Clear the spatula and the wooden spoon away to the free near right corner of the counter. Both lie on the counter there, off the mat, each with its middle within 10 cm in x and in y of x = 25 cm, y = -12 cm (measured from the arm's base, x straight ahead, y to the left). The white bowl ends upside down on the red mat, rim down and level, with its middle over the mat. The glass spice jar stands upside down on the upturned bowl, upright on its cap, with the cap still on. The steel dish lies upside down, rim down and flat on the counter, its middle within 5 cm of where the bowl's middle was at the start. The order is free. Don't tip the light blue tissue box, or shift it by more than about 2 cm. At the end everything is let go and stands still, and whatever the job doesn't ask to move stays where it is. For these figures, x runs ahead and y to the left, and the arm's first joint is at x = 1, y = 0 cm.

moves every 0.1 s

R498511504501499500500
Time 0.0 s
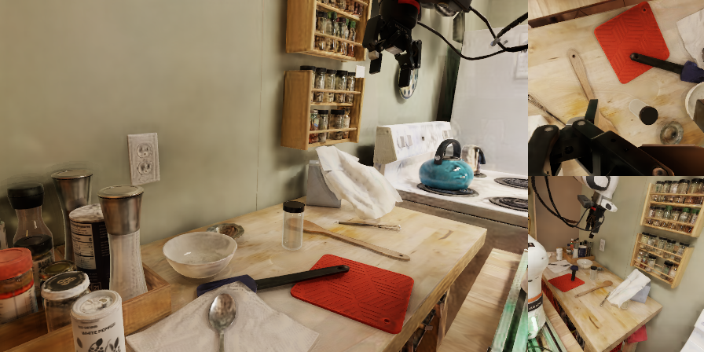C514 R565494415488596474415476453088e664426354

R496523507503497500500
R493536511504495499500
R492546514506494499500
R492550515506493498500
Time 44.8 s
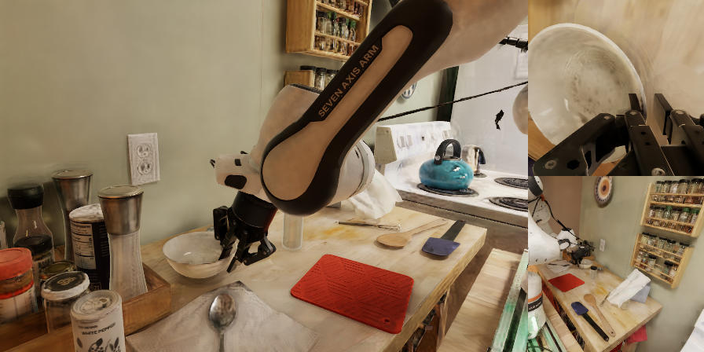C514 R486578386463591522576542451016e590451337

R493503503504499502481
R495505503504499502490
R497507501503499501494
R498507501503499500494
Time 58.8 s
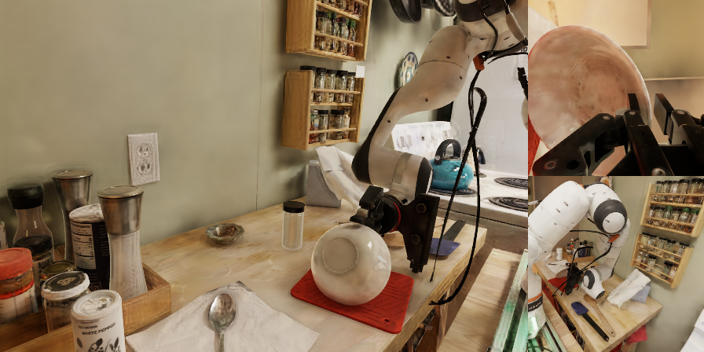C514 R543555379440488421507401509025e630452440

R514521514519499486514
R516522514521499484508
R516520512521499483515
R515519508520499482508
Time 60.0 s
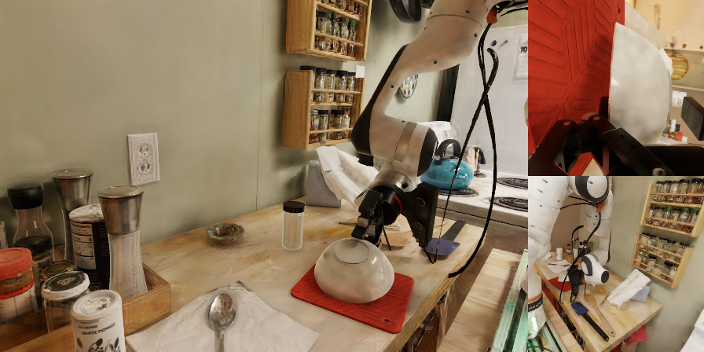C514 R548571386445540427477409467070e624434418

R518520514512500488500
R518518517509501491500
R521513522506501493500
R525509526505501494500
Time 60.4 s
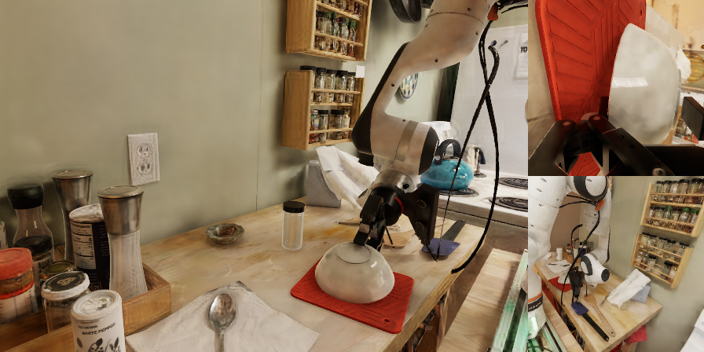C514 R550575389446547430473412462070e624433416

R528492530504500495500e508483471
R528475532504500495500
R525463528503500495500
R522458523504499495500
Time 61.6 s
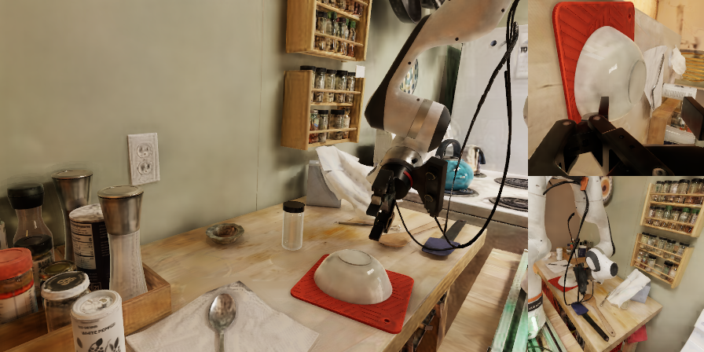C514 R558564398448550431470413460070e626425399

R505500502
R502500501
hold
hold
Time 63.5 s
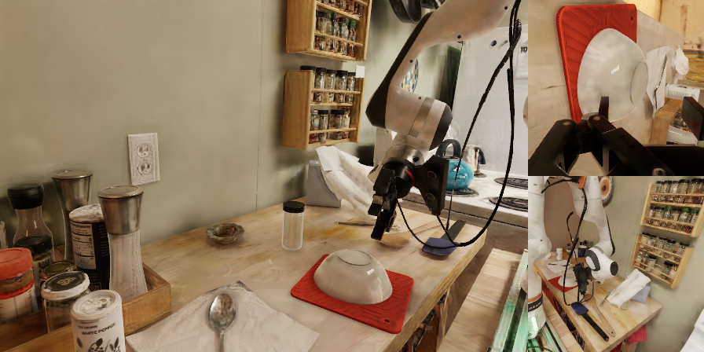C514 R559564399449551431469414459070e626424397

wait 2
R496500502504502498500
R493499503508503495500
R486498505514507492500
R481496506519510488500
R480494504523512485500
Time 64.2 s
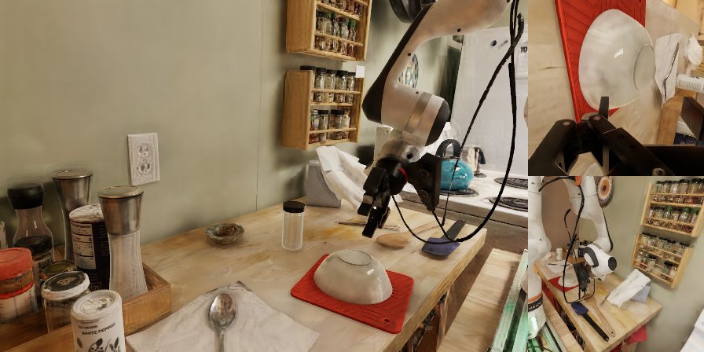C514 R554564401447559439463420453070e625423390

R482493503526512483500
R484491504527514484500
R486491507528515485500
R486490509527517487500
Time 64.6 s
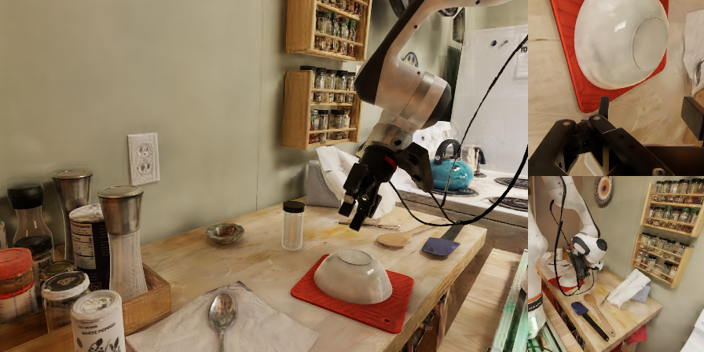C514 R547563402452577458449436442070e624422370

R486490510527517489500
R484490511526518491506
R483490511526518492506
R480489511525518494507
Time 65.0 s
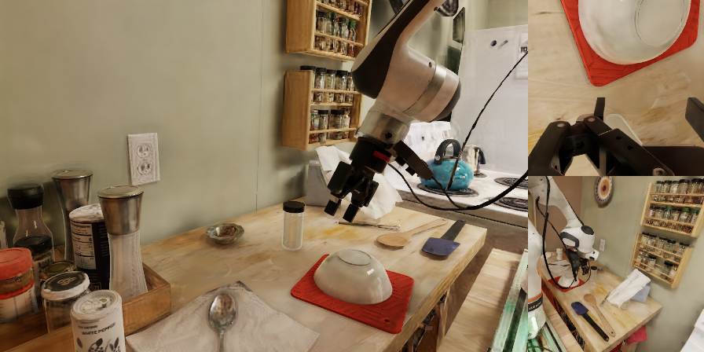C514 R541562405458590490433462437076e626425352

R477487510525518496500
R476487510524518497500
R476488512524517498500e488524452
R477489514525517498500e486539434
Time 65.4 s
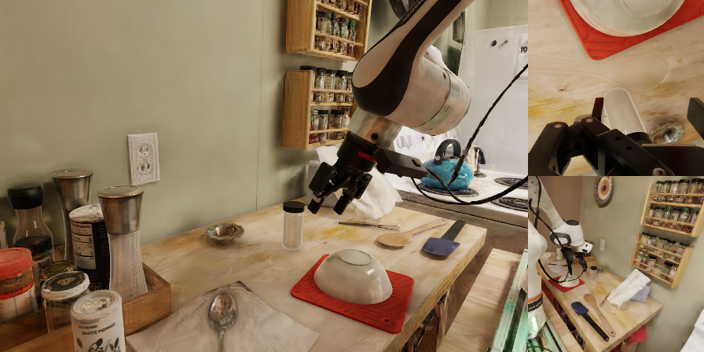C514 R534559406463591517422479441079e624429343

R479490516524516499500
R485491515521513500500
R489494518520512500500
R491496518519510501500
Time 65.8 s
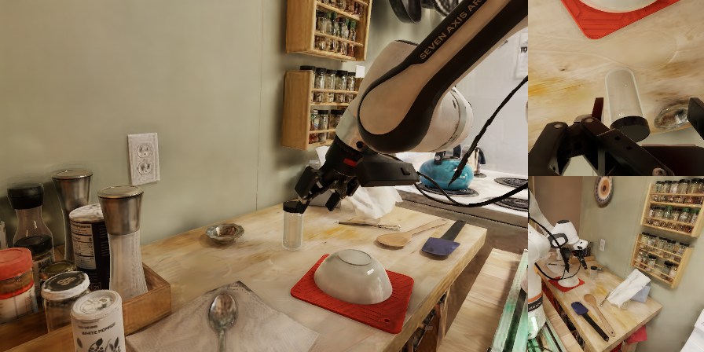C514 R529559408467587536416490447079e621439328

R491498518517509501500
R490499516515509500500
R491498513512507500500e497549458
R492499511511507501500
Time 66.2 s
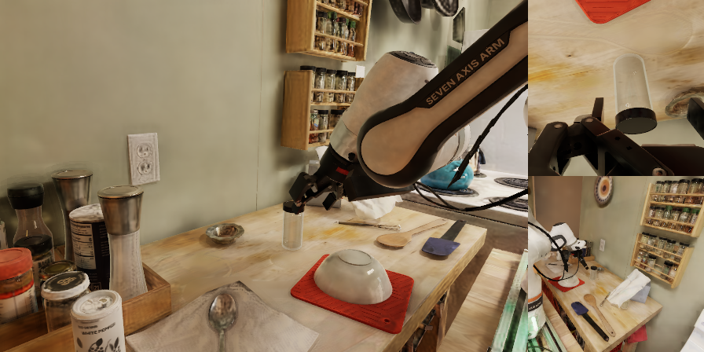C514 R528559411470582548412496452079e619450316

R492501511512506501500
R493502509511506501500
R494501507508505501500
R494498506506504501500
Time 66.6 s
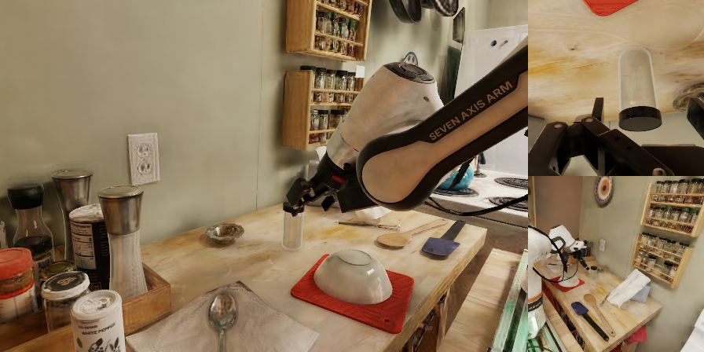C514 R528561413472578556411500455079e618458310

R494497504504502501500
R494497502502502501500
R495498501
R495498500
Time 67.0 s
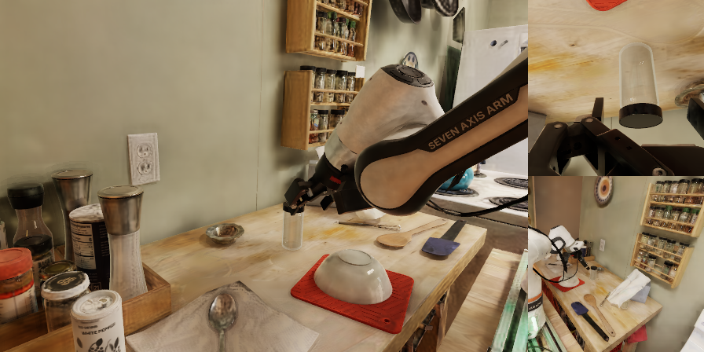C514 R527560414472577557410500456079e618461308

R497498500
R498498500
hold
hold
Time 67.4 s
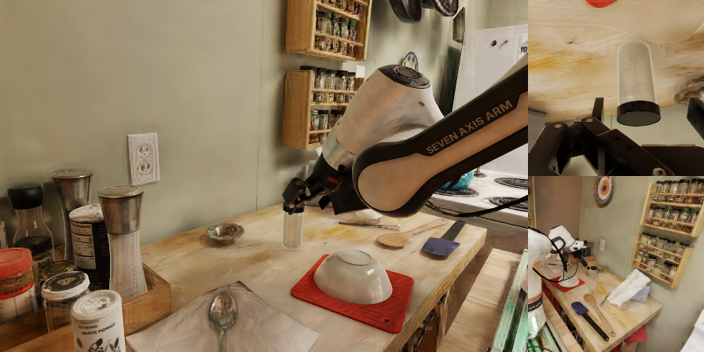C514 R526560414473576558410500457079e618463307

hold
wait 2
R498505504
R496511508
R492520515
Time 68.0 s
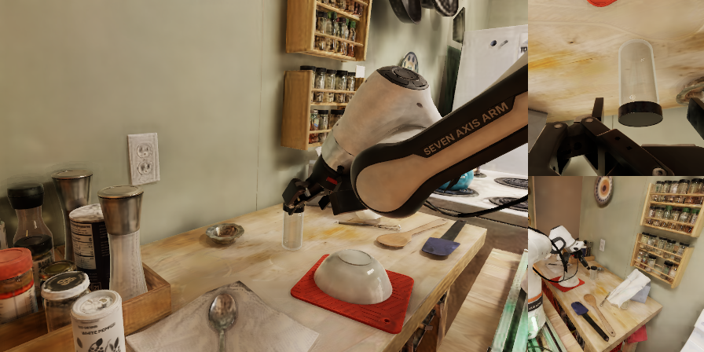C514 R526561415474576559409501458079e616464308

R488528521
R485530523
R484529522
R484525518498498503500
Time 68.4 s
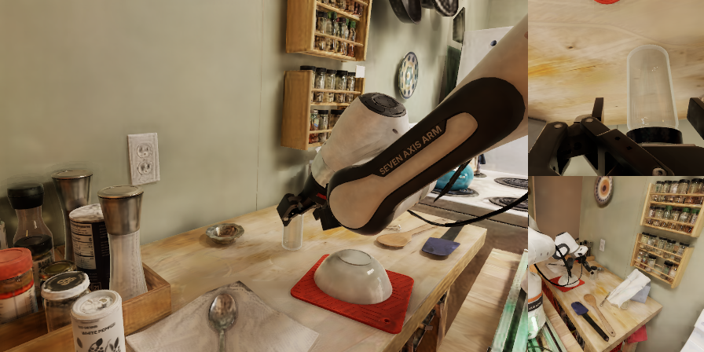C514 R524571423476576560409504459079e603465314

R484521514498498503500
R486514508498498503500e467485536
R487508504499498503500
R490501499499498504460
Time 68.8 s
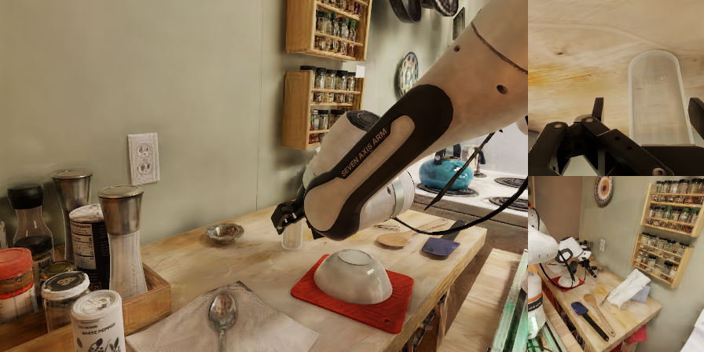C514 R522577427476577559409503458077e592465321

R493497496500498504460
R495494495500498503460e498487511
R496492495500499503460e501488508
R497492495500499503460
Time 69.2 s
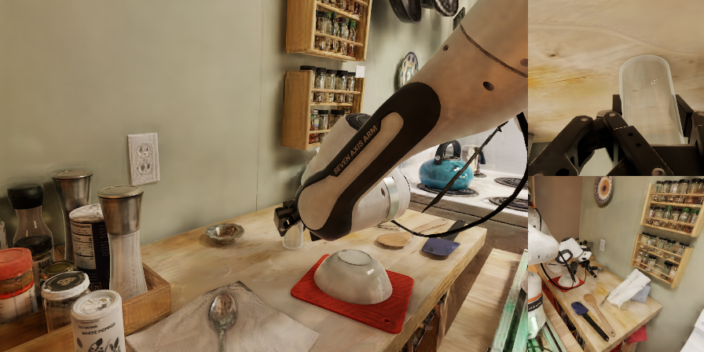C514 R520578427475577558409502458049e590464323

R498492496500499503460
R498492497500499502460
R498494498500499501460e501492505
R499495500
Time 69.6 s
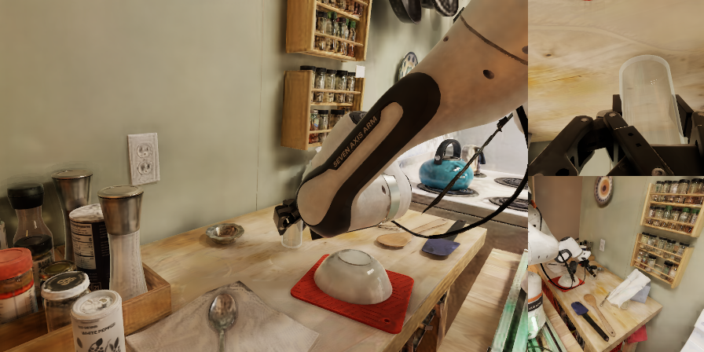C514 R520577426473577558410500457049e591462325

R501497501
R502499502
R503500502
R503493500497501498490
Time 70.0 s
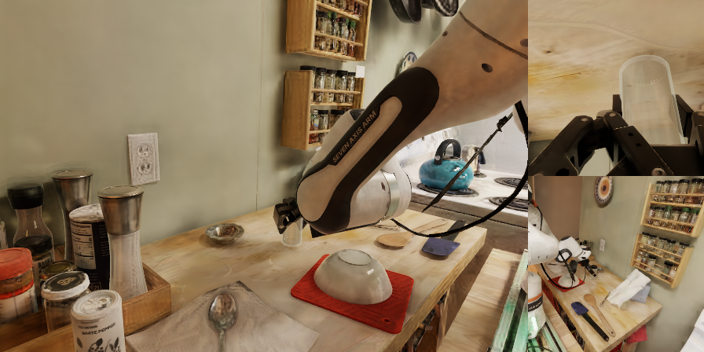C514 R520576426472577558410500457049e591460325

R502485497493502496490
R502479493485503493490
R504476488479505492490
R506482486475507491490
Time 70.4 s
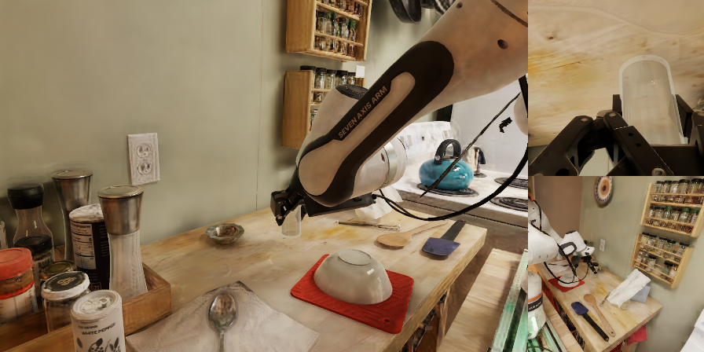C514 R519571426477583550410501457049e595458324

R507490484473508490490
R507498484472508490490
R504502484472508490490
R501504485472508491490
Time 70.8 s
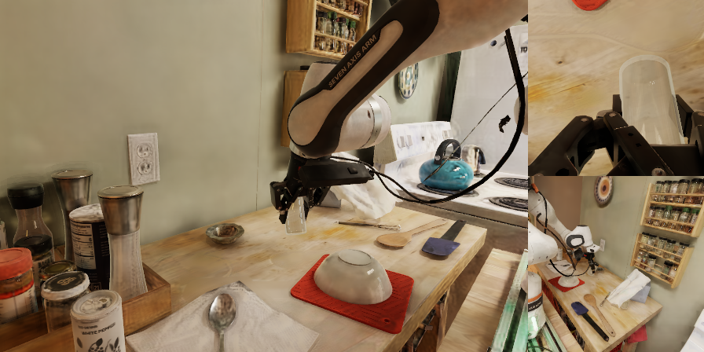C514 R521569423487595528407498462049e597450331

R499504486472508490490
R499503487472508490490
R498502486472508490490
R498504485473507489490
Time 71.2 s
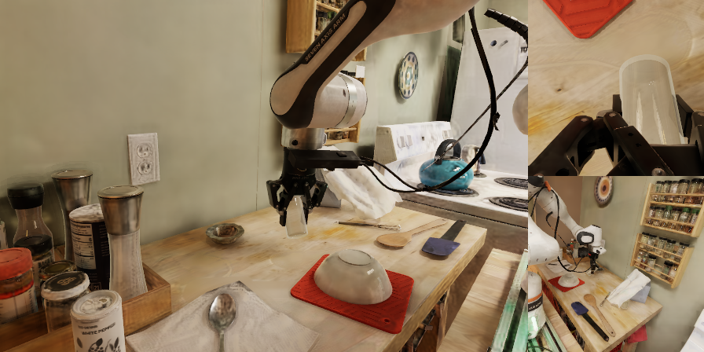C514 R521571420495600502405496469049e592445343

R498504484473507489490
R499505484473506488490
R500506484473506488490
R501506485473506488490
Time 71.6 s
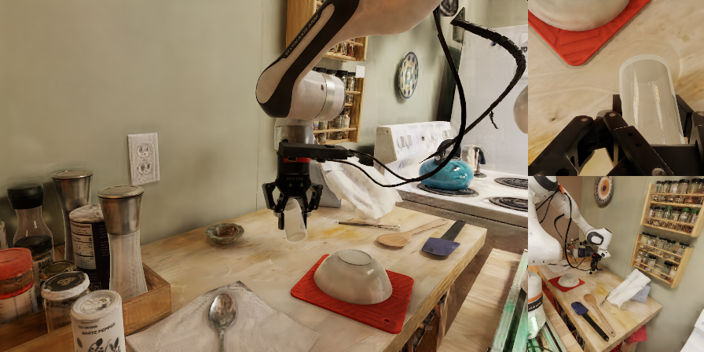C514 R521573417501597474403494475049e585445355

R501507485473506488490
R501508486472506488490
R500510487473505488490
R500512490480504489490e470534523
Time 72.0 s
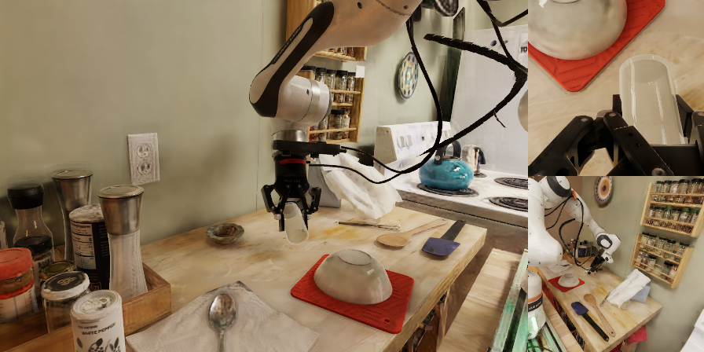C514 R521573413504584447402494482049e579449370

R499514490483503490490e471536519
R499515488483503490490
R499515486482502491490
R500514488483503491490
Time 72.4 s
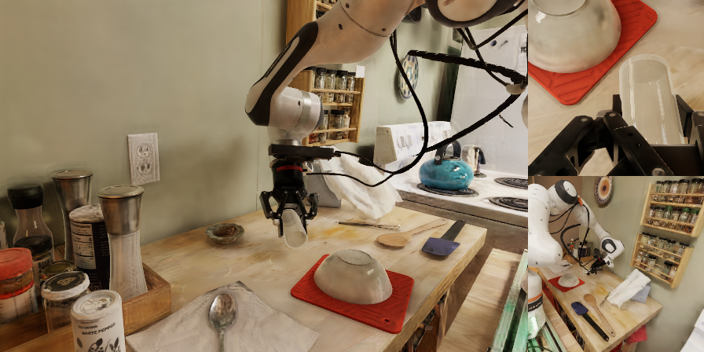C514 R520575411506575434401495486049e574455376

R501512491483503492490
R501509493487502493490
R501506493491501494490
R501504493494500494490
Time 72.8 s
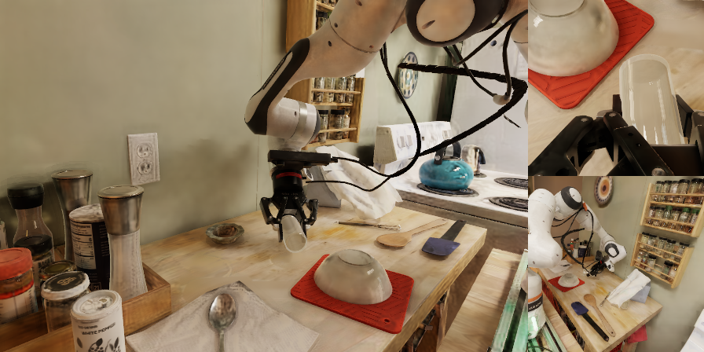C514 R521577411505569427401496489049e571460381

R501502491496499494490
R501502491496499494490
R502502492496500494490
R503503494497500494490
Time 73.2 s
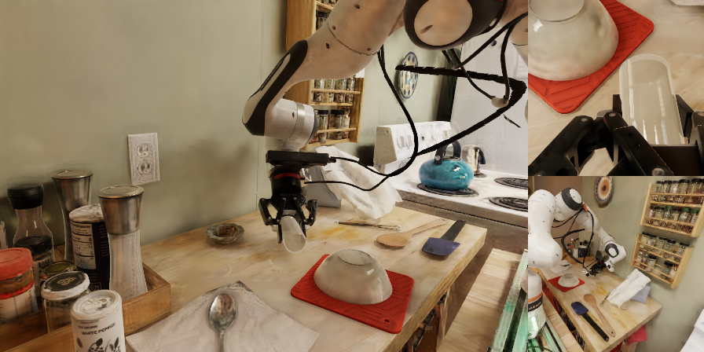C514 R520577410507567426401497488049e570461381

R502503497498501495490
R501501499499501497490
hold
R500497502
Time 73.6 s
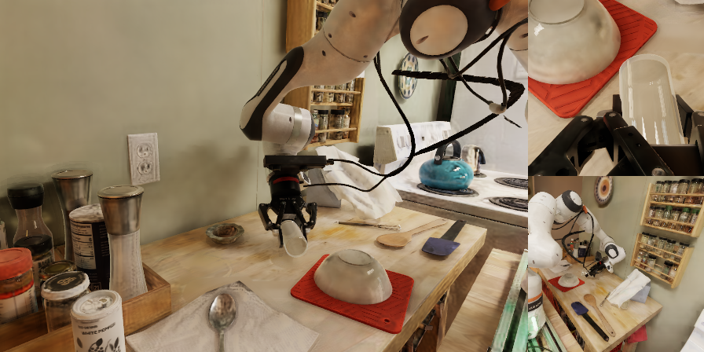C514 R521579409510565425401501488049e569463381

R500496502
R500497501
R500498500
R500498498
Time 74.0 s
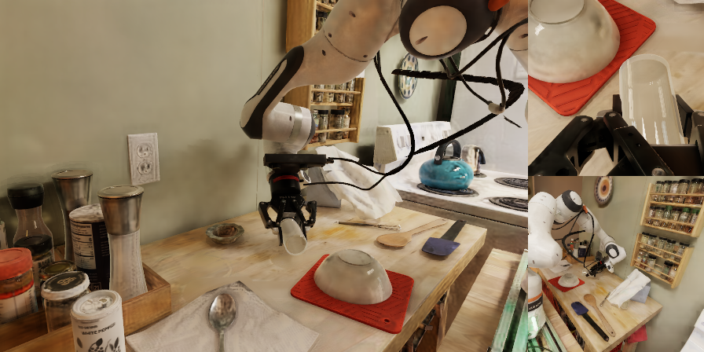C514 R521578410509565425401501488049e569463381

R500499498
R500499498
R500499498
R500499498
R501499498
R501499498
R501499498
R501499498
R501499498
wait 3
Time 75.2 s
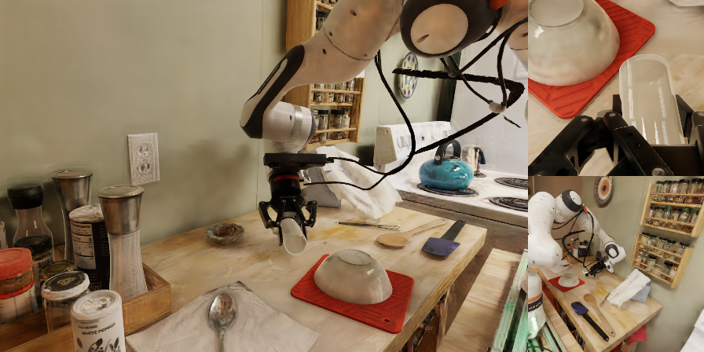C514 R521578409509565425401501489049e569463381

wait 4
R499504502
R498508503
R498512503
R498515503
R498516503
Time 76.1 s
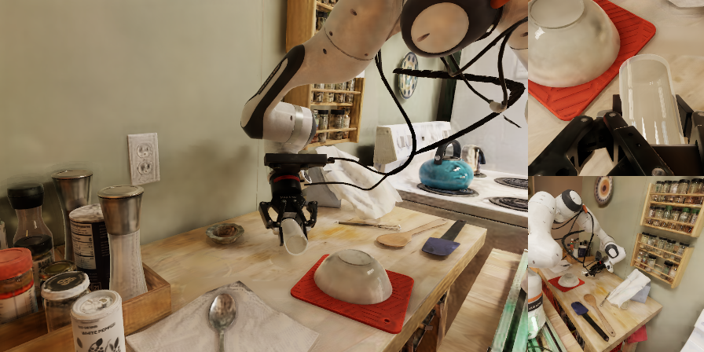C514 R521578409509565424401501489049e569463381

R498517504
R498518505
R498516505501500501517
R498514505500500501517
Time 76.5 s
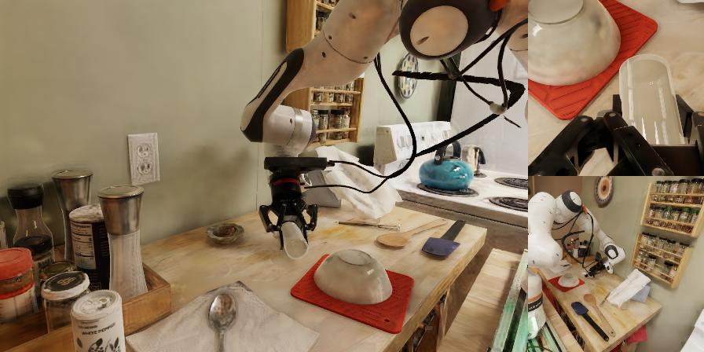C514 R521580408509565425401501489052e569464381

R497512505500499501517
R497511506500499501510
R497510505
R497510505
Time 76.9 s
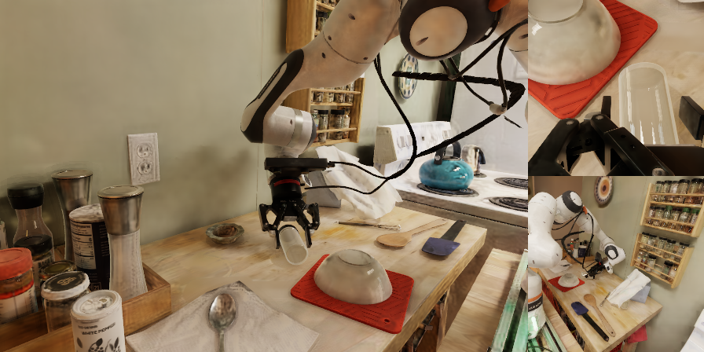C514 R521580408509565424401500489066e568464381

R497510505
R498509505
R498506504
R498503502
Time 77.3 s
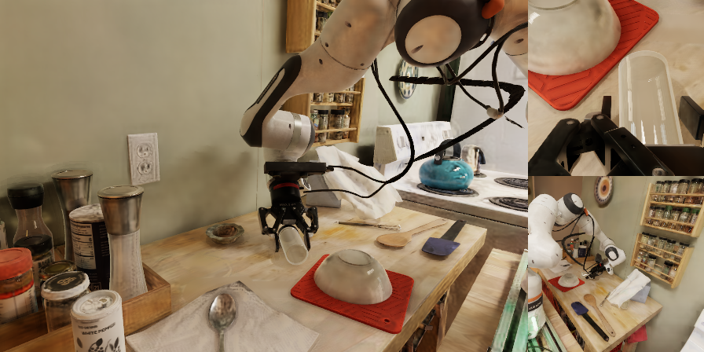C514 R521583410509565424401500488066e567466382

hold
R499498499
R500497500505500501500
R501498500509501501500
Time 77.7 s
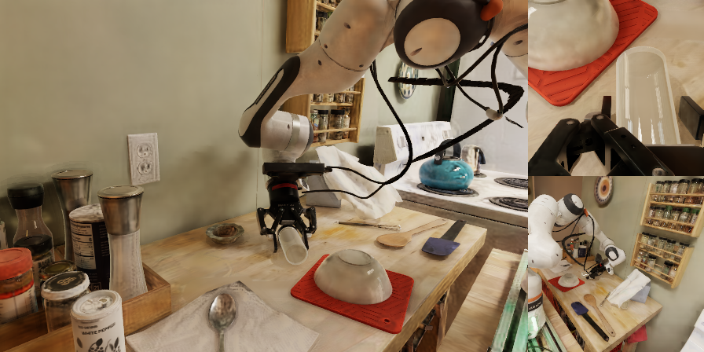C514 R520584410509566426401500488066e567466381

R502497500517501502500
R504496499523501502500
R506494496526501502500
R509491493527502502500
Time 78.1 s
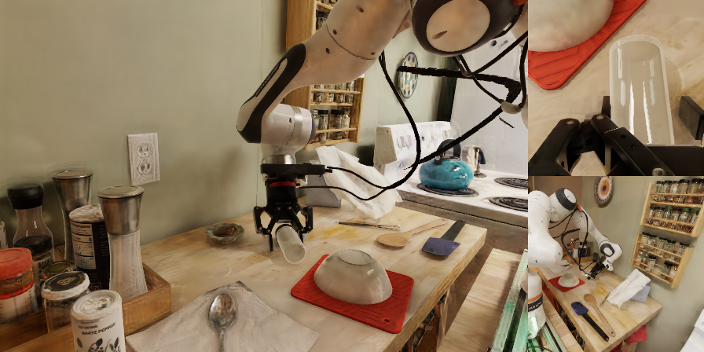C514 R517585413507581442401499486066e570462371

R511490493527502502500
R514490495527503502500e532472441
R516492496526503502500e532477442
R517493498527503502500
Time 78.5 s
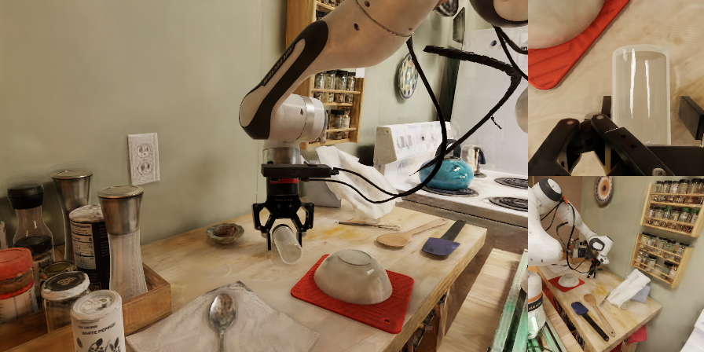C514 R516584412504595468401499486066e576456355

R516496499527503503500
R515497500527503503500
R515498501527503503500
R515499503527503503500
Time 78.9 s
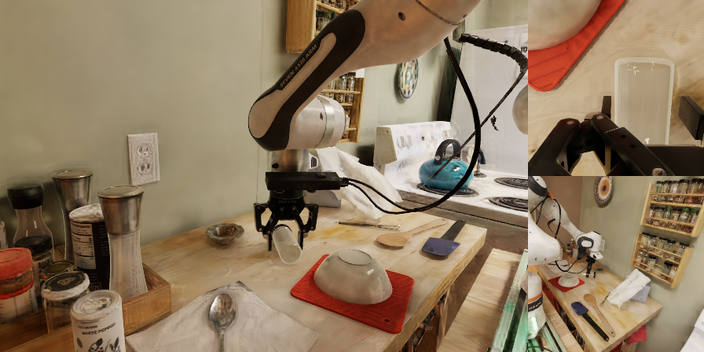C514 R516583411500600494401499486066e584455340

R515500506528503503500
R515501509529503502500
R514501511526503501500
R513501512523502501500
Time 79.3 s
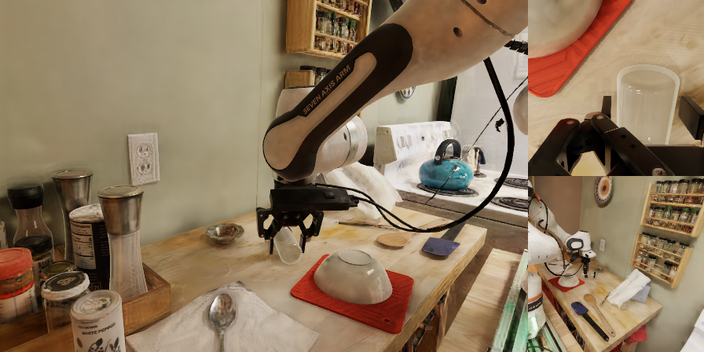C514 R517584410497598517401499486066e590460328

R512499513516502501500
R512498513511502501500
R511497512506503500500
R510496511504503500500
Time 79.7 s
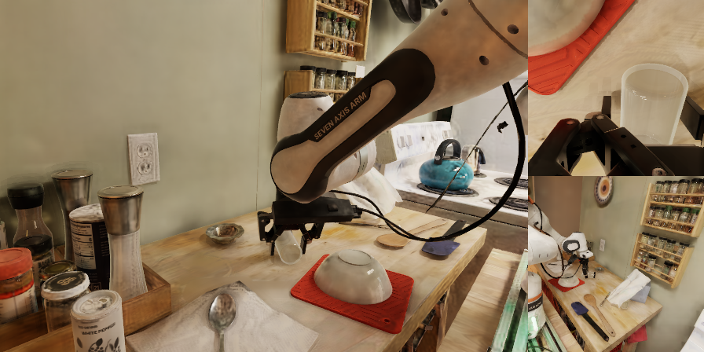C514 R518585412496596527401500486066e592465322

R510495508503503500500
R510496506502502500500
R509497504
R507498502
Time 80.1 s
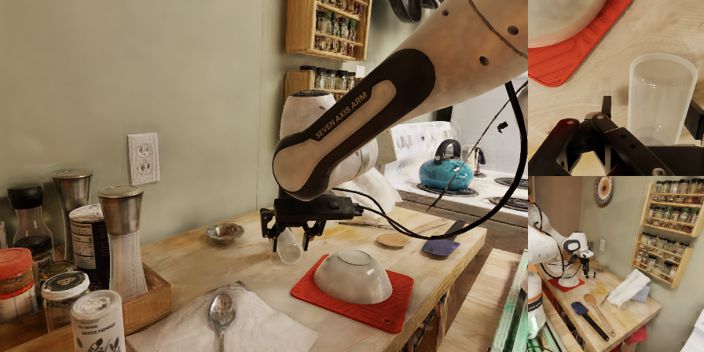C514 R519584414497596528401500488066e592465321

R504499500
hold
hold
hold
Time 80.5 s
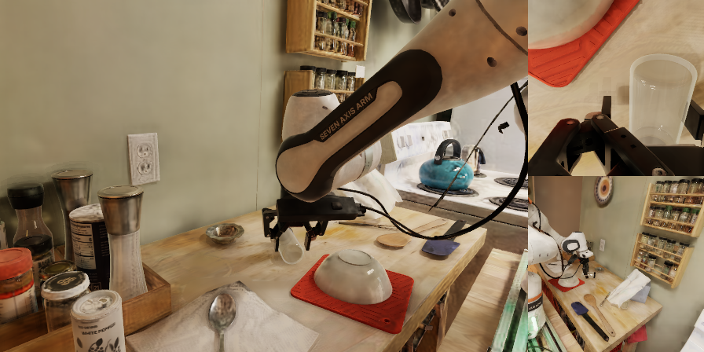C514 R520583413497596529401500488066e593465320

hold
hold
hold
R500501500500500500460
R500501500500500500460
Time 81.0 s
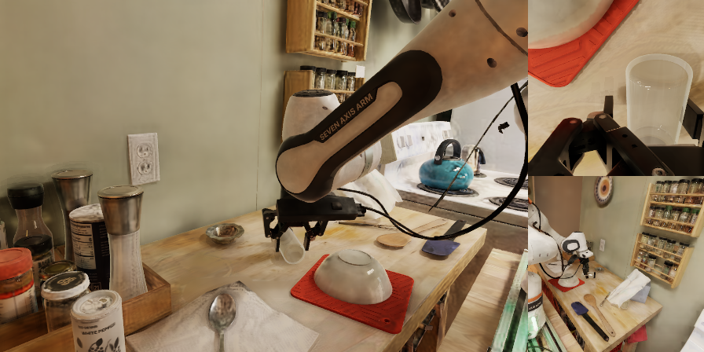C514 R520583413497596529401500488058e593465320

R500501500500500500460
R500501500500500500460
R500501500500500500460
R500501500500500500460
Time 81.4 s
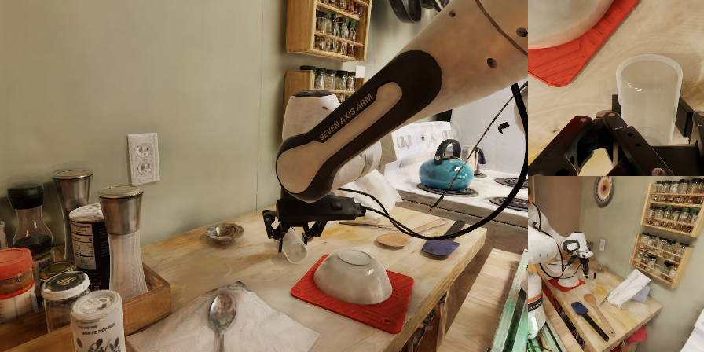C514 R520583414497596529401500488050e593465320

R500501500500500500460
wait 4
R502491498495501500490
R504481495491501499490
R507462490484502498490
R511446483476503498490
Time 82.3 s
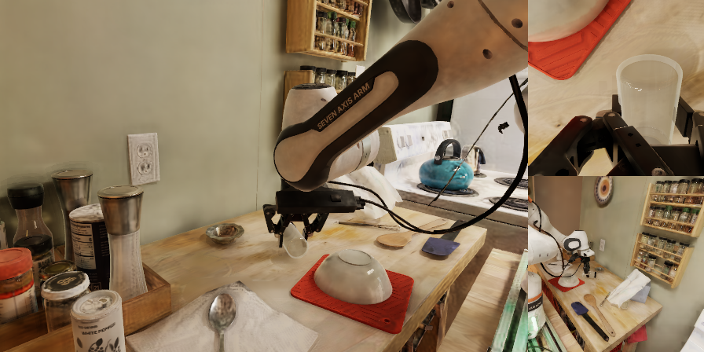C514 R520579414498597525400500491050e594463322

R514439477471502498490
R517440472467502498490
R522451470465501498490
R524461470465501498490
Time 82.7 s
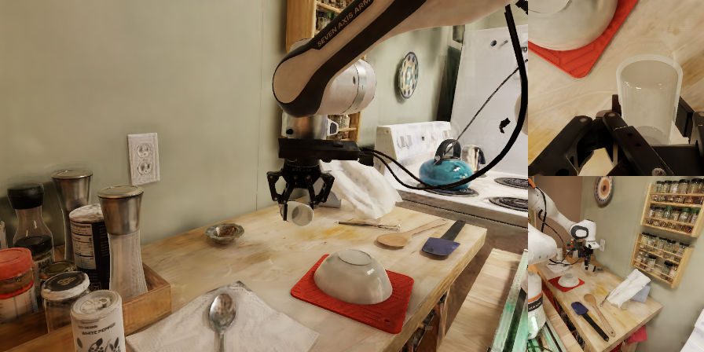C514 R523563410498600500400498496050e598449330

R524470470466501499490
R524476471467501499490
R524480473467501499490
R524482475467500500490
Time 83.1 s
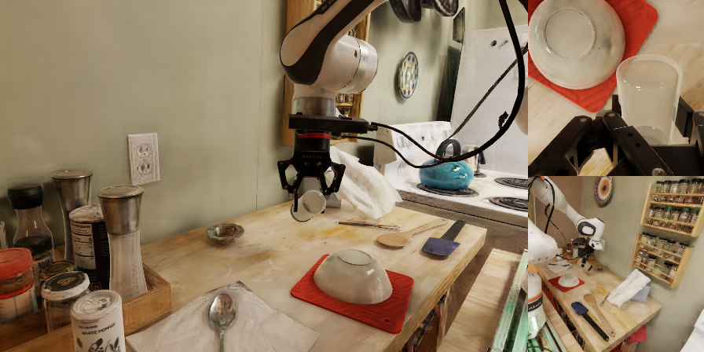C514 R527557403497596472400497501050e601439342

R524483476467501500490
R523483476467501501490
R522483475467501502490
R520484474467501502490
